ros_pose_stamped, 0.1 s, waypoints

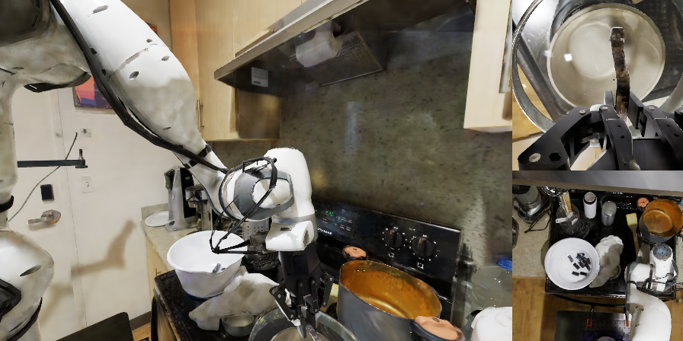R 434 -251 151, -7 -20 -98, 95 -32 -1, 13. Camera 134 -459 502, 64 76 -13, 76 -65 -1
pose: {position: {x: 0.4339, y: -0.2514, z: 0.1512}, orientation: {x: 0.809, y: 0.579, z: -0.089, w: 0.059}}
gripper: {position: 0.0130}

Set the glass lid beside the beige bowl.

pose: {position: {x: 0.4339, y: -0.2510, z: 0.1532}, orientation: {x: 0.807, y: 0.580, z: -0.087, w: 0.059}}
gripper: {position: 0.0000}
